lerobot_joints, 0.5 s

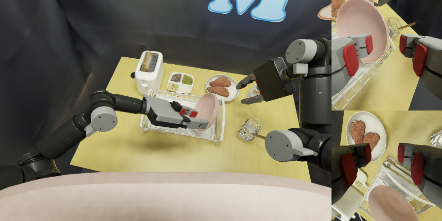R joints -56 105 -89 85 -9 -99 -106, 543 -393 173, 33 10 -94, -90 -26 -35, 62. L joints -102 -105 145 -89 -26 58 -2, 374 -146 229, 12 -81 -57, -83 -39 39, 63. Torso joints 190. Base. Head 0 62. Camera 79 2 854, 48 0 -88, 0 -100 0
{"right_j1.pos": -56.3, "right_j2.pos": 104.6, "right_j3.pos": -89.2, "right_j4.pos": 85.4, "right_j5.pos": -8.7, "right_j6.pos": -99.5, "right_j7.pos": -105.6, "right_grip.pos": 59, "left_j1.pos": -102.4, "left_j2.pos": -105.4, "left_j3.pos": 145.1, "left_j4.pos": -88.9, "left_j5.pos": -25.6, "left_j6.pos": 58.1, "left_j7.pos": -2.3, "left_grip.pos": 60, "t1.pos": 190.3, "forward.pos": 0.0, "left.pos": 0.0, "turn_left.pos": 0.0, "pan.pos": 0.0, "tilt.pos": 61.9}

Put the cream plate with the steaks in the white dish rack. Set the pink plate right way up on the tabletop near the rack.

{"right_j1.pos": -56.4, "right_j2.pos": 104.7, "right_j3.pos": -89.1, "right_j4.pos": 85.6, "right_j5.pos": -8.8, "right_j6.pos": -99.6, "right_j7.pos": -105.7, "right_grip.pos": 59, "left_j1.pos": -102.3, "left_j2.pos": -105.4, "left_j3.pos": 145.1, "left_j4.pos": -88.9, "left_j5.pos": -25.6, "left_j6.pos": 58.2, "left_j7.pos": -2.3, "left_grip.pos": 60, "t1.pos": 185.3, "forward.pos": 0.0, "left.pos": 0.0, "turn_left.pos": 0.0, "pan.pos": 0.0, "tilt.pos": 61.9}
